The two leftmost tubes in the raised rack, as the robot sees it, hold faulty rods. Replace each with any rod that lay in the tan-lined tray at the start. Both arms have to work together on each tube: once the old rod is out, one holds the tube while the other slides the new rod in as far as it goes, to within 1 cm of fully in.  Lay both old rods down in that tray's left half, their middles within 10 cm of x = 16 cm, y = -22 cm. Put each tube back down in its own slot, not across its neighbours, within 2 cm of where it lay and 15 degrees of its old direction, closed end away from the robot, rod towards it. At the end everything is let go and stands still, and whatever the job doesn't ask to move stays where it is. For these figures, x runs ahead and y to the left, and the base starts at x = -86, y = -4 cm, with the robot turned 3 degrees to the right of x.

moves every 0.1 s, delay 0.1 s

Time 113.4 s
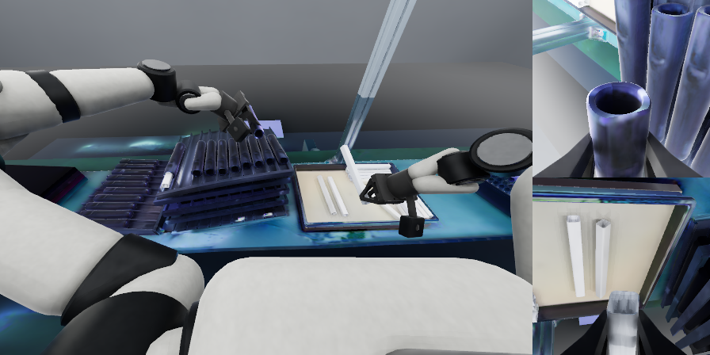C546 R568598320475590536403480483018e615506242 L495569366564571530431570482029e419525279

R442469503509499512490
R441478498507494514490
R440487497506488517490
R439495494504483518490
R440502492503481518490
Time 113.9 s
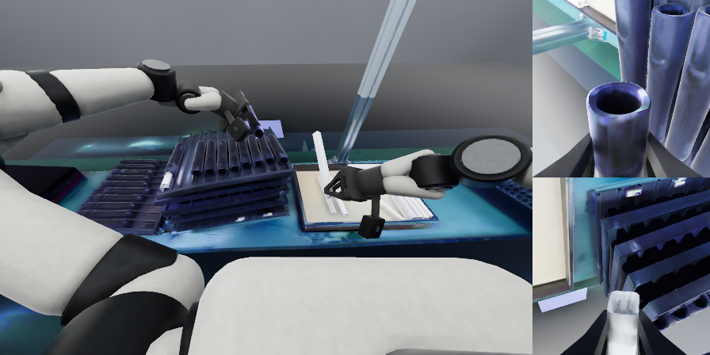C546 R540588318453577543412459477018e615510241 L495569366564571530431570482029e419525279

R440505491503480519490
R449504495502484516490
R454502496501487513490e493524538
R463497499501493507490e491511529
R471493501502496502490
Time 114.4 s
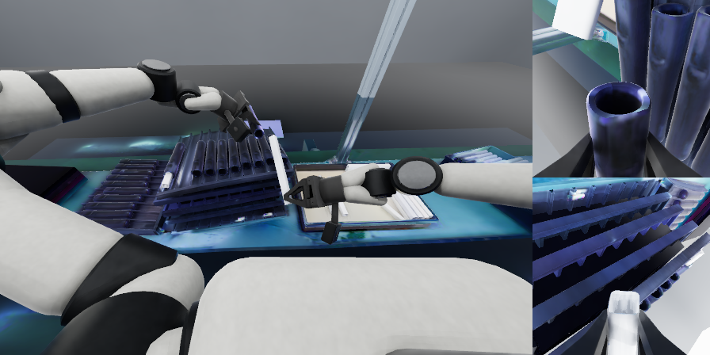C546 R512591314422558526438437453018e616526261 L495569366564571530431570482029e419525279

R481490505503499501490
R488495502
R494496502
R497497501e497494503
R499497502e497493502
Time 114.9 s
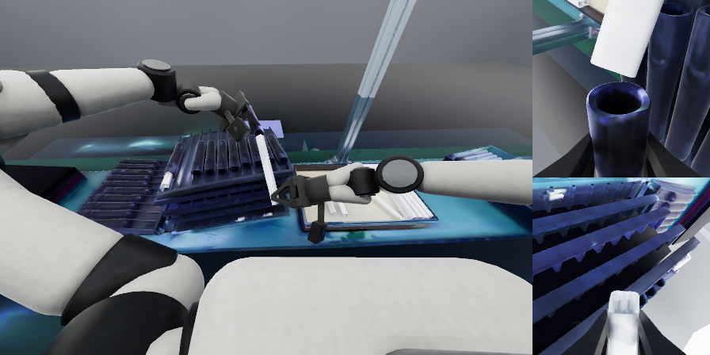C546 R505589314421556524440437451018e614528267 L495569366564571530431570482029e419525279

R499498502
R499497502
R499497502
R499498501
R499498501
hold
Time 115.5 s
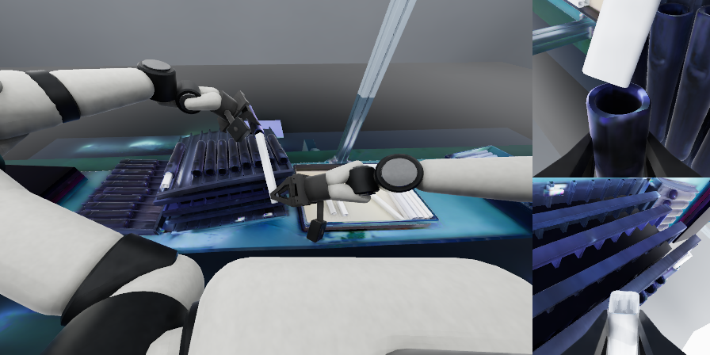C546 R505588315421556526439438450018e613526267 L495569366564571530431570482029e419525279

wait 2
R500500501
R500500503
R500501506
R499502507
R498503508e494497509
R496504507e493497510
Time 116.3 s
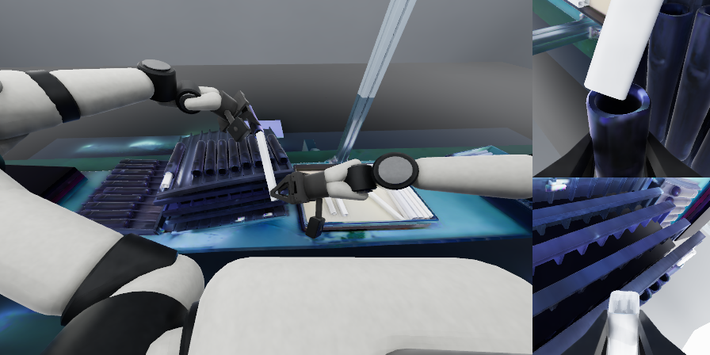C546 R505589318421556526439438450017e613527269 L495569366564571530431570482029e419525279

R496504505
R496504503
R501503502498500500490
R505502502496500499490
R504495498491500497490
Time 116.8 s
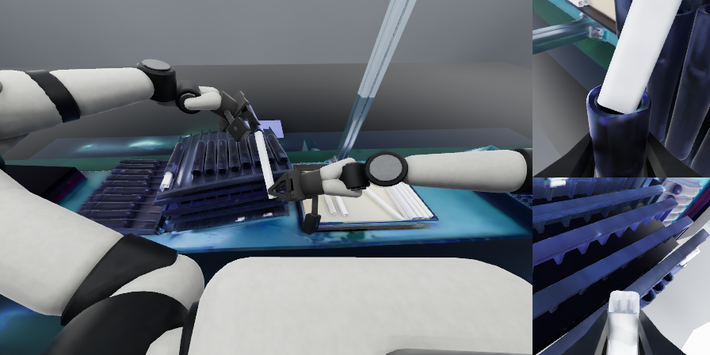C546 R503590320421556525440437451017e611526272 L494569366564571530431570482029e419525279

R502489495487500495490
R501484496487500494490
R502483498487500494490
R505482500488501494490
R506481502488501494490
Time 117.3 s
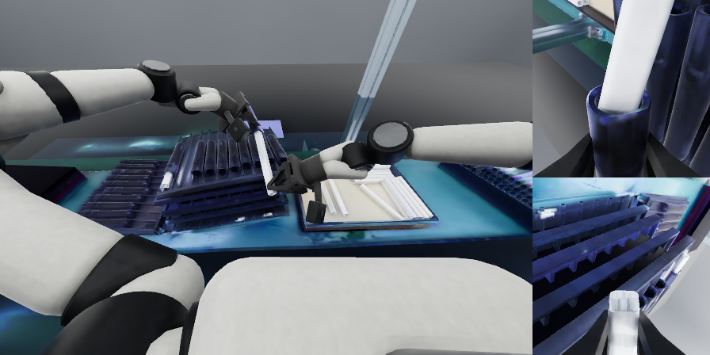C546 R503582317423563510438429466017e609521273 L494570366564571530431570482029e419526279

R506479504488500494490
R506478507488500494490
R505483507492501495490
R504487507495501496490
R503494504498500497490
